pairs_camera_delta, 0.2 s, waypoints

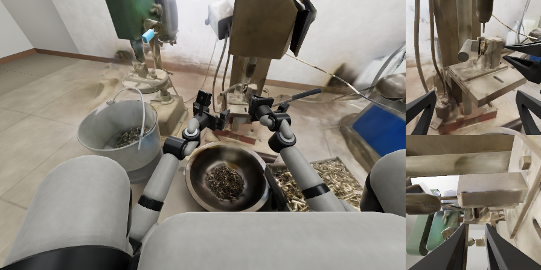R 207 -155 643, -19 -72 67, -5 69 72, 21. L 61 -108 605, 64 -56 53, 77 45 -45, 89. Base. Camera 876, 1 -70 -72

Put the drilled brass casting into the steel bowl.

R: position x=-19 y=-5 z=+7 rotation rx=-0.5 ry=-1.9 rz=-0.3 grip=+1 | L: position x=+0 y=+0 z=+0 | base forward=+0 left=+0 turn_left=+0.0
